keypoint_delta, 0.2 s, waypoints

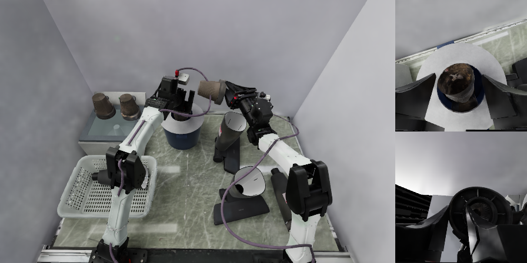R 132 494 633, -37 -22 90, -23 96 14, 31. L -62 635 676, 29 52 80, 94 0 -34, 87. Camera 867, 2 78 63, 100 -2 0

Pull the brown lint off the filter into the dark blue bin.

R500500500493530504507470496 L500499500496499501504499498
